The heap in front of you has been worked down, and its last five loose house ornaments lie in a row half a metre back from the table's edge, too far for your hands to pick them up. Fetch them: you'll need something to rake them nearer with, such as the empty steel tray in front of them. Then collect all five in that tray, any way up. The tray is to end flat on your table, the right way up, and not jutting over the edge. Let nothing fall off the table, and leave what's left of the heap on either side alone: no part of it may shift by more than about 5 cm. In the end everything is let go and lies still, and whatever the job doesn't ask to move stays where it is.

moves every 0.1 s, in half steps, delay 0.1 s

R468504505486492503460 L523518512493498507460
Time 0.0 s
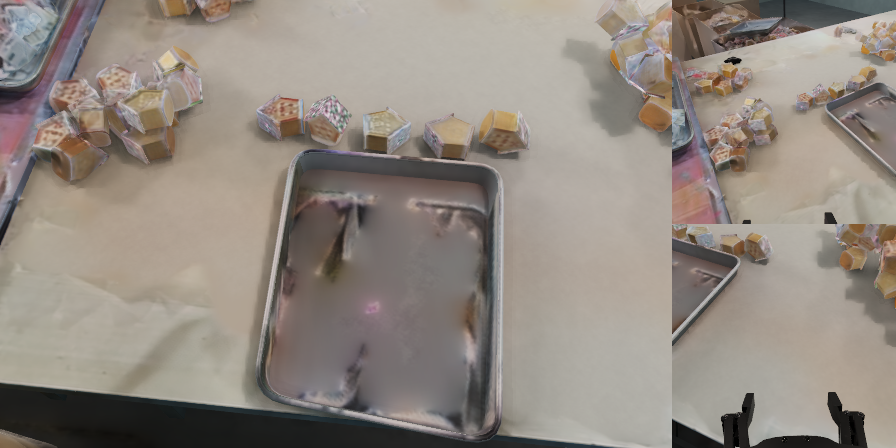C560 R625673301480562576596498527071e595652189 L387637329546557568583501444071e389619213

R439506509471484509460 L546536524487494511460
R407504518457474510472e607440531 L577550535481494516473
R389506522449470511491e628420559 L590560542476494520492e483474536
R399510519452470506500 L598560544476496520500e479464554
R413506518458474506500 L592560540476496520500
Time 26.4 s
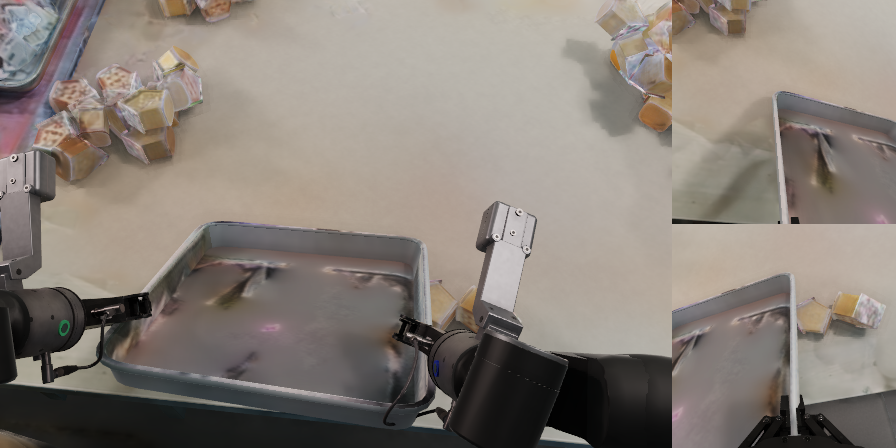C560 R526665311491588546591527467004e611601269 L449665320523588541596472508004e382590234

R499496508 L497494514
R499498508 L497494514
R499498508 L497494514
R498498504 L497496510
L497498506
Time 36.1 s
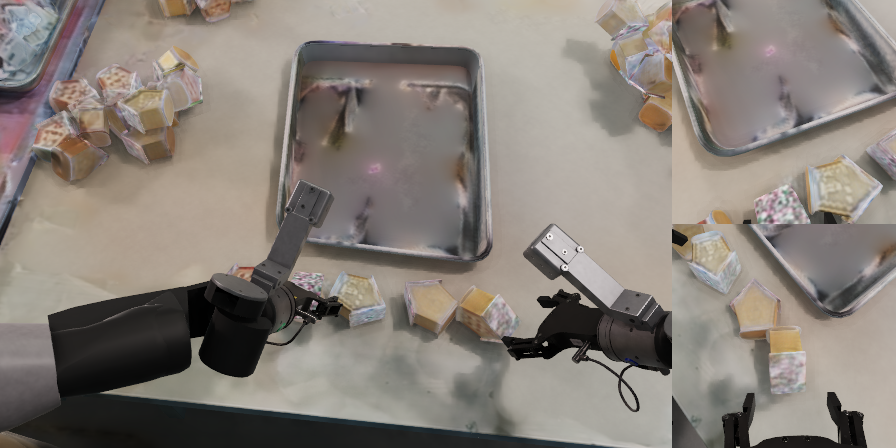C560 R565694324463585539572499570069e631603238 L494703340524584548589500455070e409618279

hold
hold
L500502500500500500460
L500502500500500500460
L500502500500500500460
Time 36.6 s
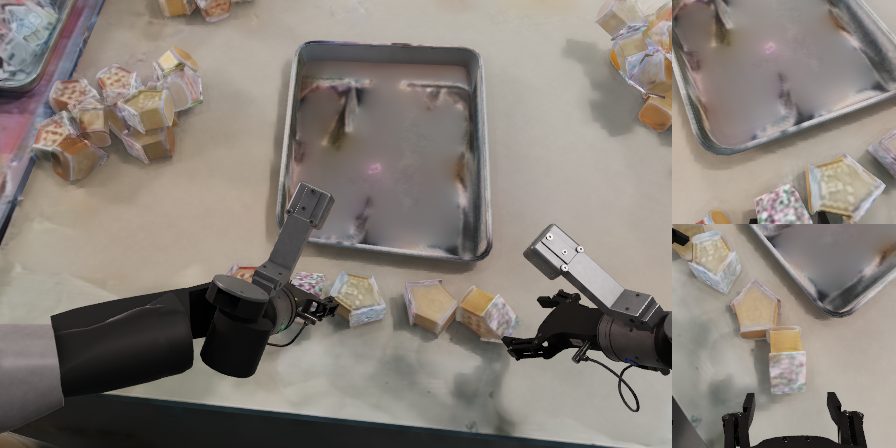C560 R565694324463585539572499570069e631603238 L494704340524585548589500455052e410619279

L498502500500500500460
L498500500500500500460
L498500500500500500460
L500468500
R498500500 L500436500
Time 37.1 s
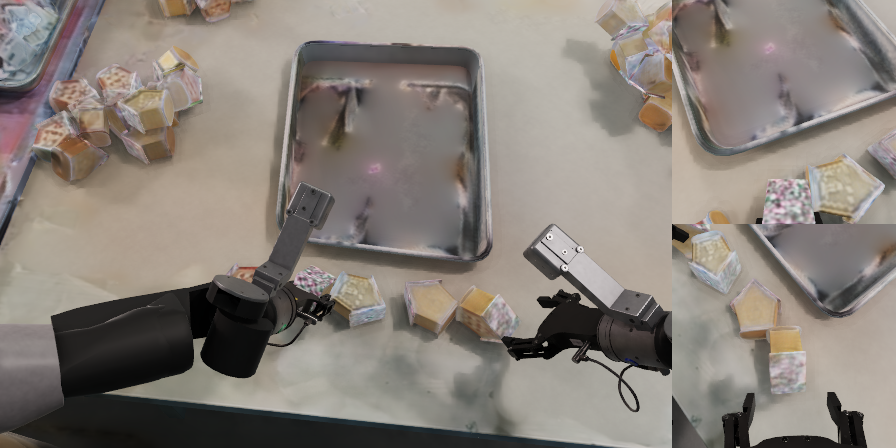C560 R565694324463585539572499570069e631603238 L494703340524585547589500455045e410618280

L511404531506496497490
L519392559508494497490
L532424596510494497490
L541462623510494495490
L539486629508492497490
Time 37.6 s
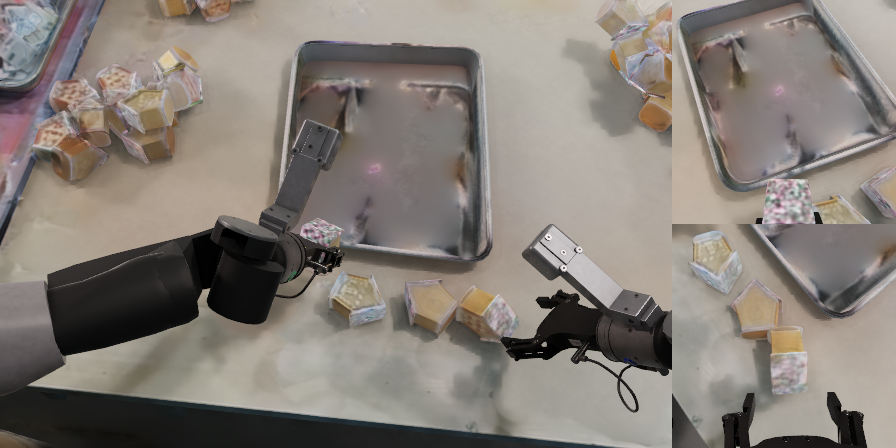C560 R565694324463585538571499570069e631603238 L498686353523583551591500458045e413613284

L540488631508492497490
L541488629508492497490
L537488629508492497490
L536506617508492497490
L532524608508492497490
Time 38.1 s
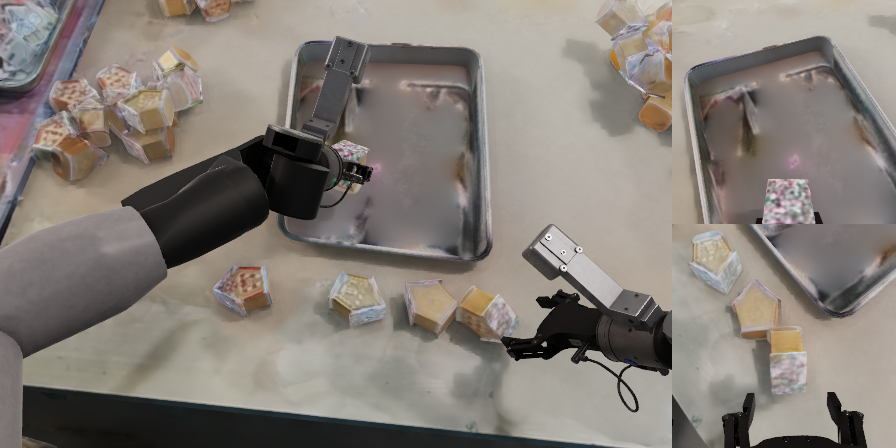C560 R565694324463585538572499570069e631603238 L508684385522579557593500464045e435614294

L520558565506494499490
L504578528504494500490
L498576502
L498556498
L500524500
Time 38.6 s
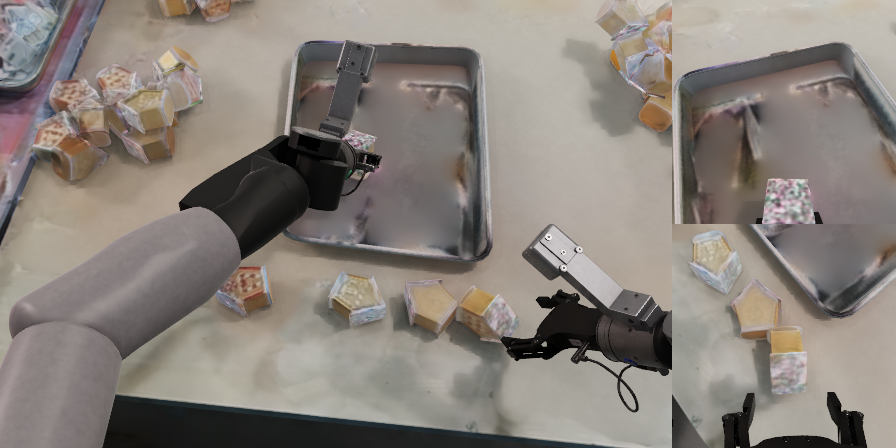C560 R565694324463585538572499570069e631603238 L512699397521576561595500468045e452619296

L500508500
hold
hold
hold
hold
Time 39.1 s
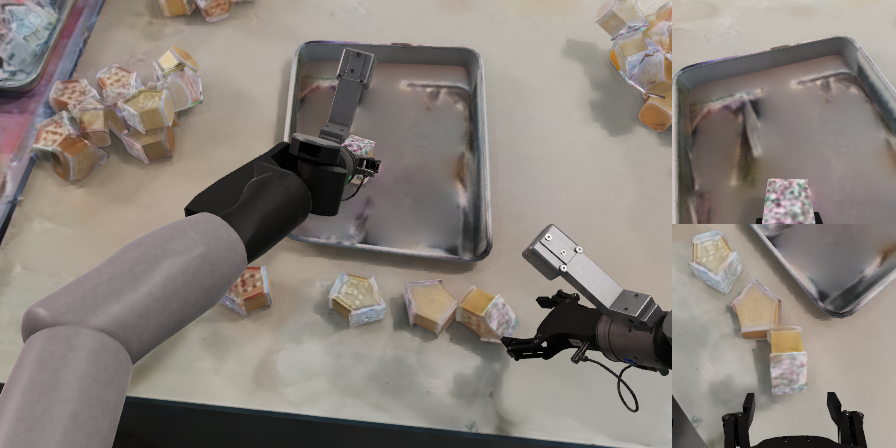C560 R565694324463585538572499570069e631604239 L511701397521576561595500468045e454620295

R487512513500496500500 L502498500500500500526
R472524529500494500500 L502498500500500500526
R465532533500492502500 L502478500500500500522
R467534533500492500500 L500460500500500500506
R476538526 L500446502
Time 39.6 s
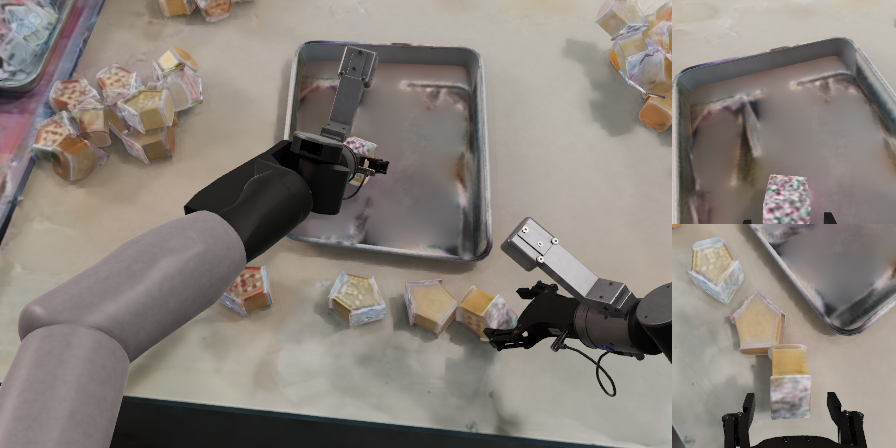C560 R560698329462585537569499573069e627607245 L512699397521577561595500468070e453619296

R478540520 L498444502
R487542513 L500464502
R493540509 L500486502
R498524504
R500510500
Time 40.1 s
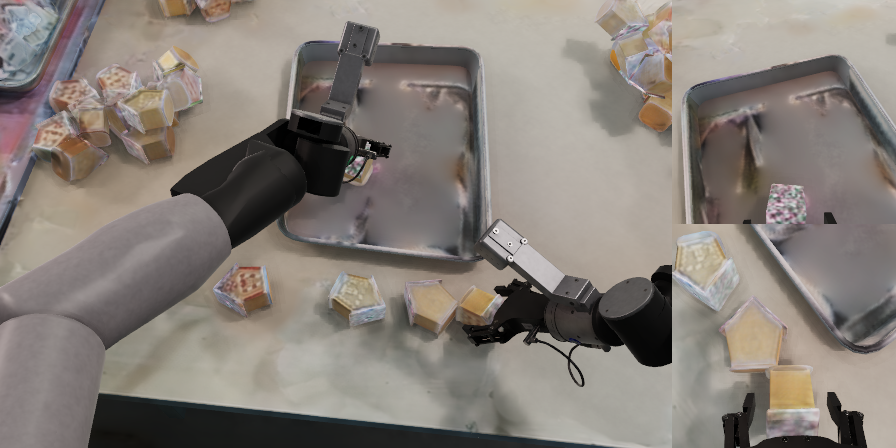C560 R555707333461585536568500574069e623611252 L512690397521576561595500468070e449616297

hold
hold
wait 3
R502500502500498500460
R502500500500498500460
R500498500500500500460
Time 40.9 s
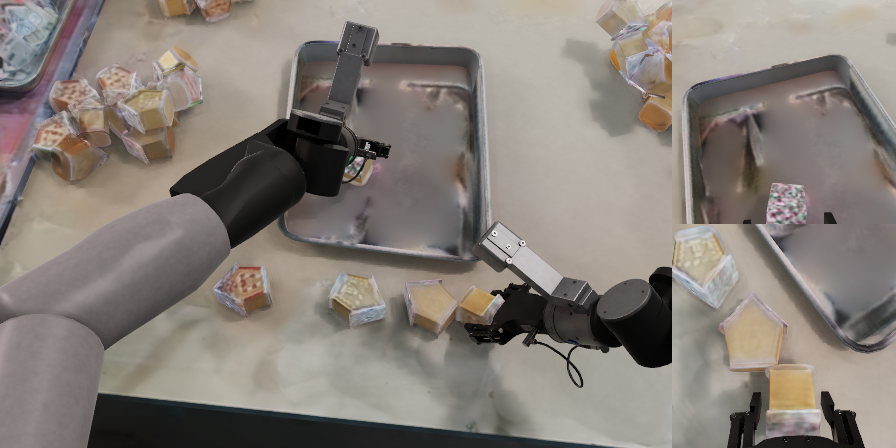C560 R556708333461585536567499574052e622612252 L512690397521576561595500468070e449616297

R500498500500500500460
R500498500500500502460
R500498500500500502460
hold
hold
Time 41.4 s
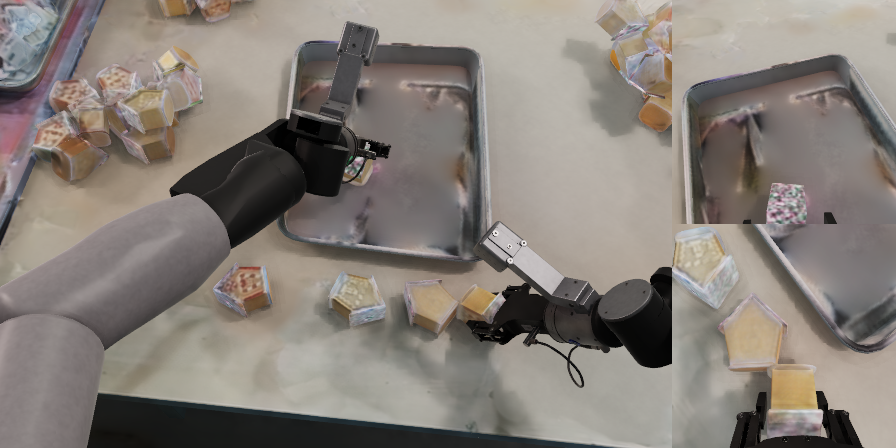C560 R556708333461585536567499574047e623611252 L512690397521576561595500468070e447615296

hold
R500466500500504500490 L478502474498514502500
R500434502502510502490 L453502448496530504500
R487404535508522505490 L417504425497542506500
R479398560511532507490 L404504408497550506500
R460430594513538507490 L395506399495554507500
R450470617513542507490e443562557 L395506399495554507500
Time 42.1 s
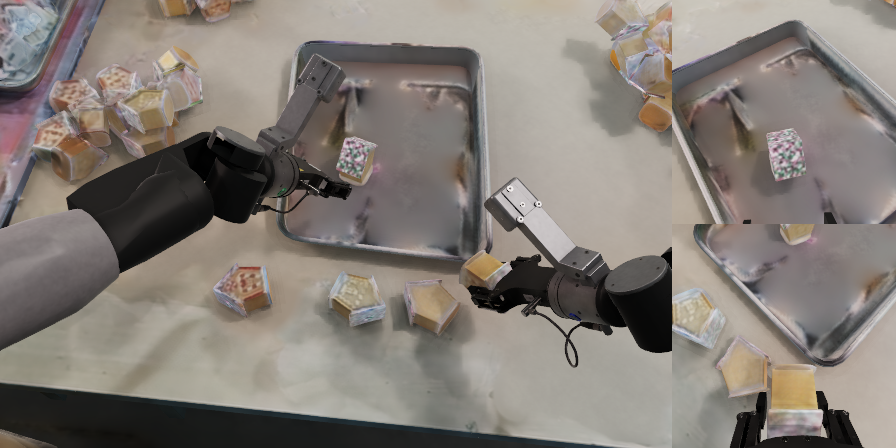C560 R554691342467582547581499558047e623610252 L497691379538579548578501437070e423610291

R442494622511542509490e421578565 L395504401495552507500
R440502618509544513490 L397506399495552507500
R440500620511544511490 L397504403495552507500
R441498624511542509490 L399504402495552507500
R444512615511542509490 L417504423497540506500
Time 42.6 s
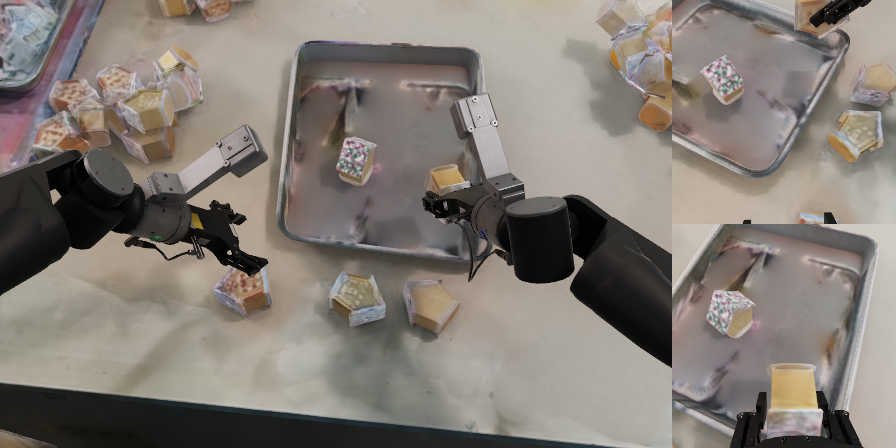C560 R542688374485573566598501521047e602624267 L472693352552583521537501407070e401599277

R449524607511542509490e350538547 L434504440496530504500
R465558563507532507490e373540521 L469500469498516502500
R476590522503522508490 L487500493
R494584503500512502490
R498562496
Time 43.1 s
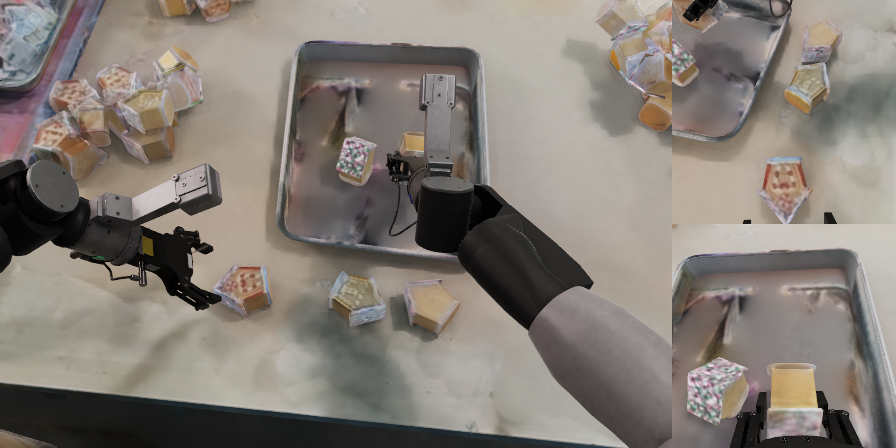C560 R534699392500567574600507493046e574632276 L461693342552585510519500402070e396596271

R498530498
R500512498
hold
hold
hold
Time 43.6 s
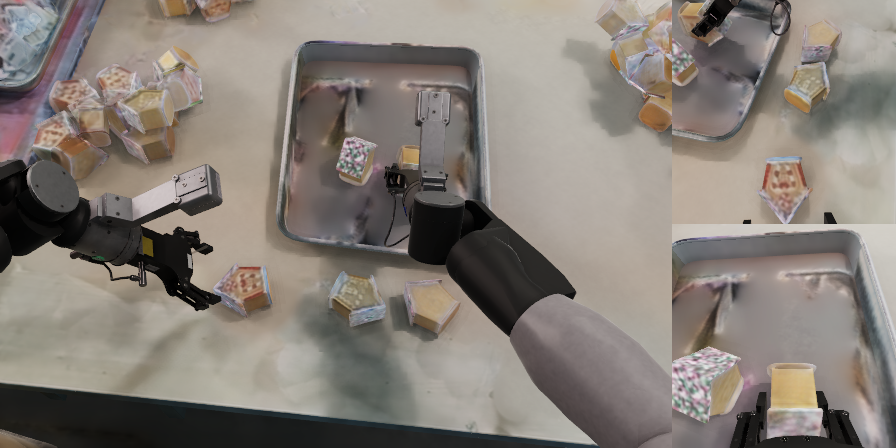C560 R534705392501567574599507492046e569633276 L461693342552585510519500402070e396597272

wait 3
R500500500500502500525 L525512506
R500498500500502500525 L549526510
R500474500500500500521 L565532508
R502448500500500500505 L563532511
R502430502 L563532513500502500500
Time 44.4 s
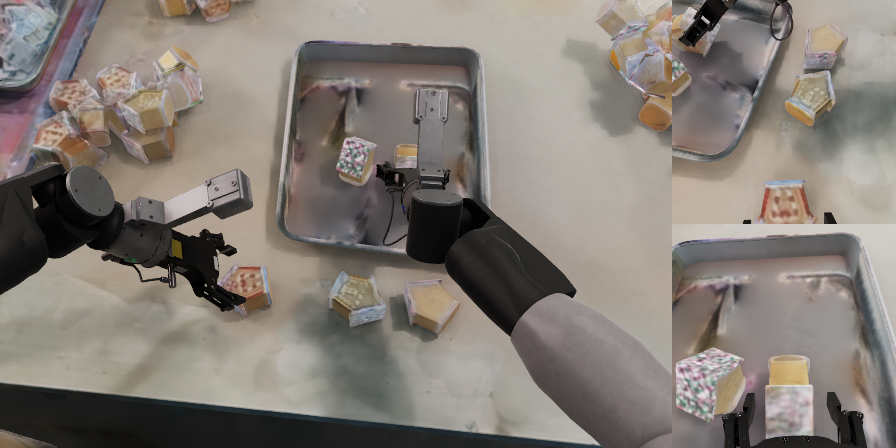C560 R533702392502567574599506492069e570633276 L470698343552585510519500402070e400599276

R500426502 L563532511
R500454502 L547538508
R500482502 L531546505
L504548502
L490546497
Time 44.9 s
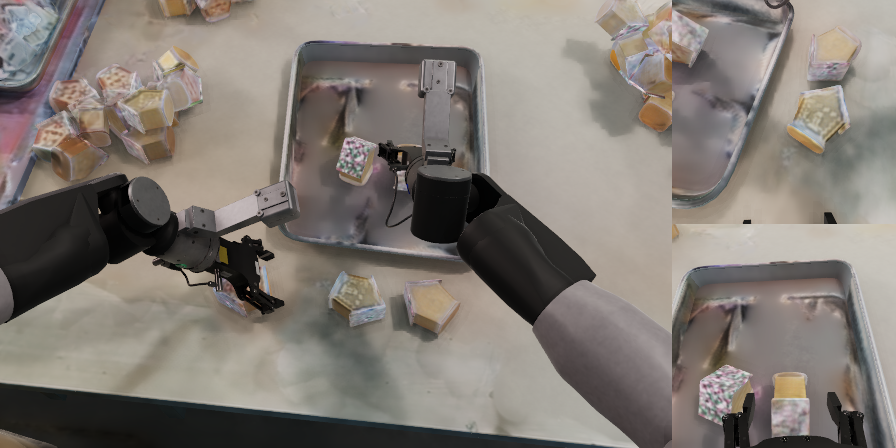C560 R533690392501567574599507492069e576630276 L481707346552585510518500402070e408604283

L488528499
L496512498
hold
hold
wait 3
L500500500500502498460
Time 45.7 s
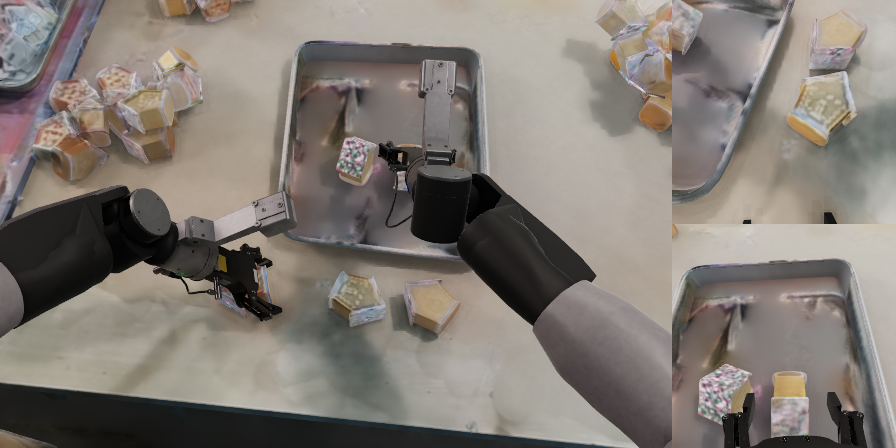C560 R533690392501567574599507492069e576630276 L480712345552585510519500402070e410607284

L500500500500502498460
L498500500500500500460
L500500498500500500460
L500500498500500500460
hold
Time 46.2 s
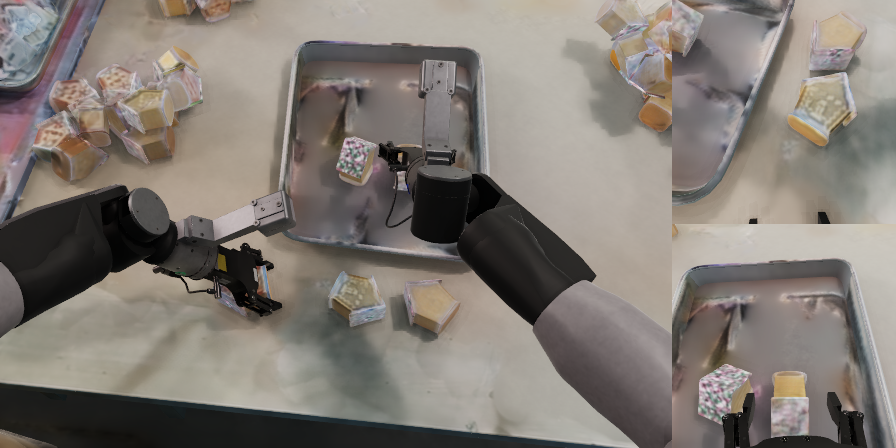C560 R534691392501567574599507492069e577630276 L480712346552585510518500402058e410607284

R506502471494486497500 L500464500500496500490
R511504443489474493500 L502426502500492500490
R525506416485462489500 L530412546502478498490
R523508394481452488500 L556422583502466498490
R528506389481448488500 L578452606502464500490
R530504387481448486500e586478454 L585478619504462500490
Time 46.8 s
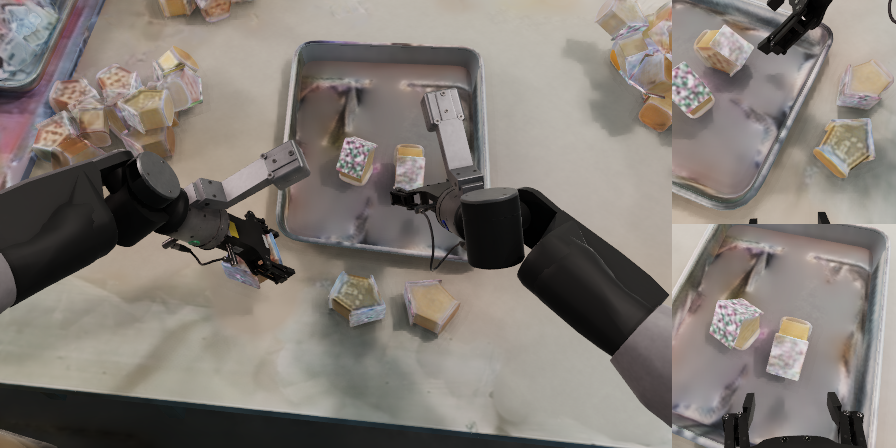C560 R536692372485577562597501523069e595628269 L486698356549585519537499407058e412603285

R532500389480450484500e575472457 L587496619502460500490
R526502387481450488500 L584502615500460498490
R529502391481450486500 L562536585502468498490
R531504393481452486500 L541570553502474500490
R525500416487460489500 L514578519498484500490
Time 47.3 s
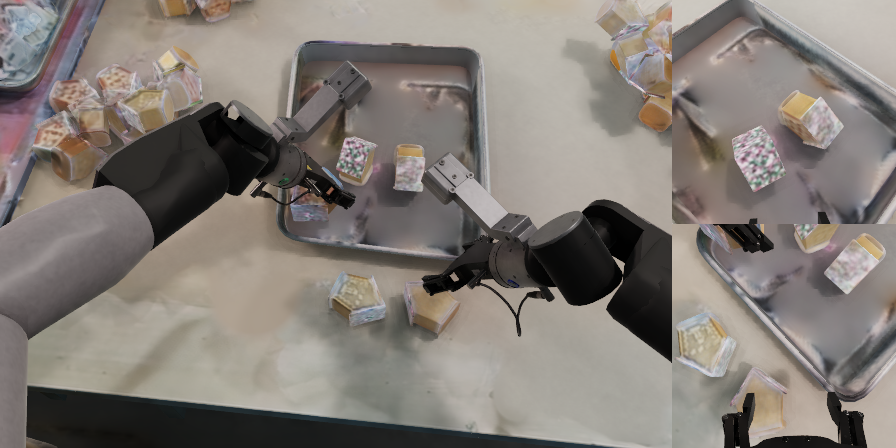C560 R542694342471589535575499566069e613619261 L504700382540584535565500424058e436611296

R522500436489470491500 L508560503500494500490
R511498469493484495500 L498530502
R505498493 L498510500
hold
L500498504
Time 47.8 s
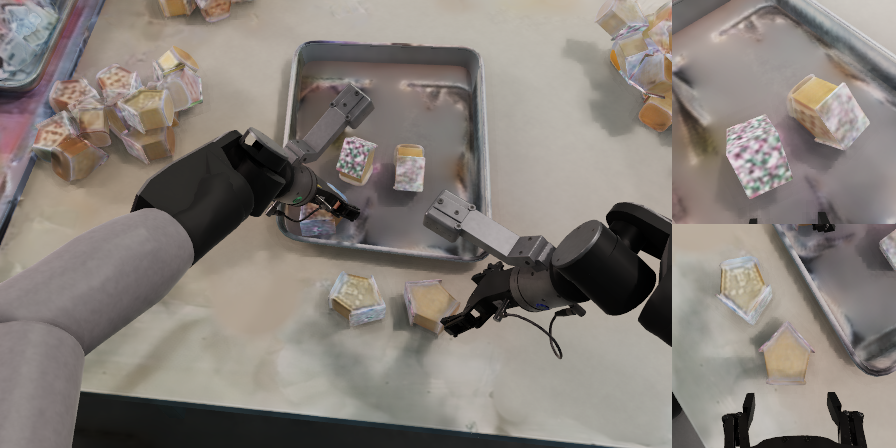C560 R545694331470593523562500578069e618612259 L505711383538585537569500428058e444618296

hold
hold
hold
hold
R498522502 L500500500500500500514
R496544502 L500498500500500500514
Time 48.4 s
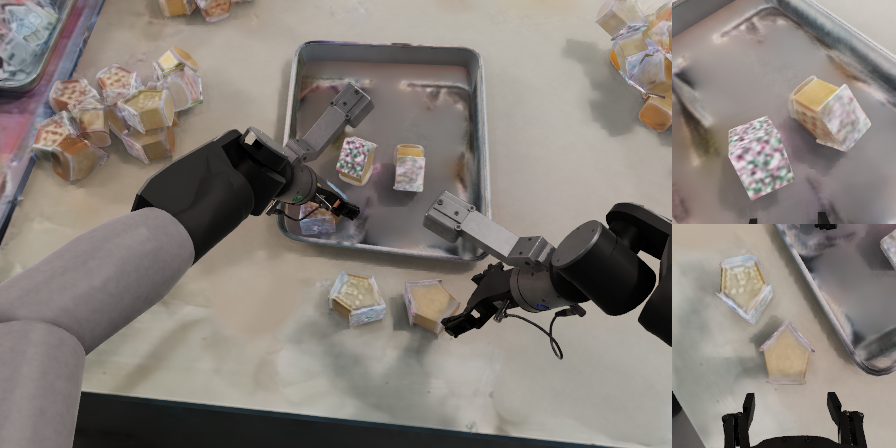C560 R546694331471593524562500578069e617612259 L505710384538585537569500428058e444617296

R494558499 L500480500500500500511
R494560499 L500462500
R492554503 L500434502
R490548505 L500414502
R487540507 L502418502
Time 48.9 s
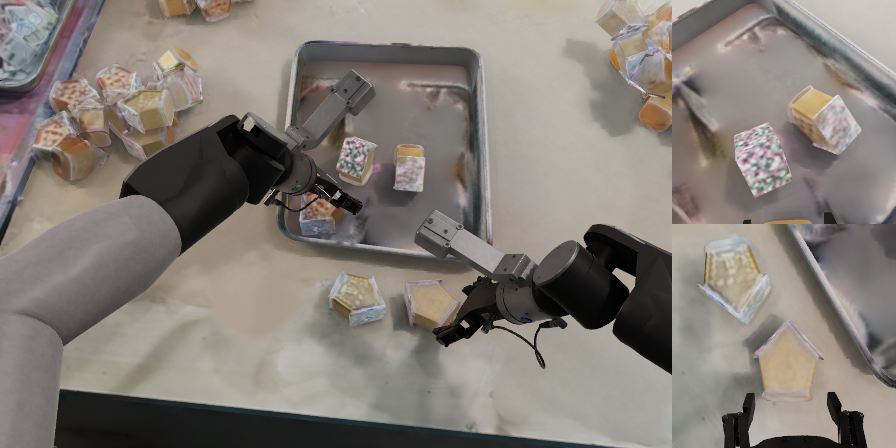C560 R544707332471593523562500578069e614617261 L505702383538585537569500428070e440613296

R487538507 L502432502
R492524505 L502464500
R498510500 L500486502
hold
hold
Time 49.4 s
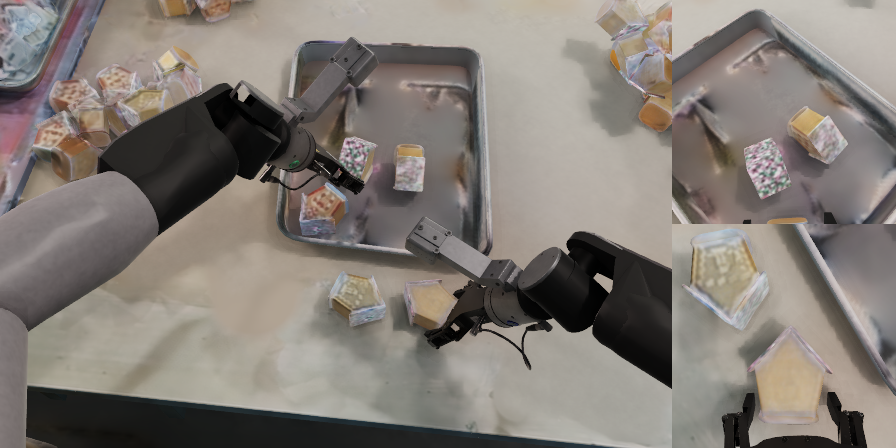C560 R543712333471593523562500578069e611619263 L505691384538585537569501428070e436608297

hold
R498500500502500500460
R498500500502500500460
R498500498500498500460
R500500500500500500460
R500500500500500500460
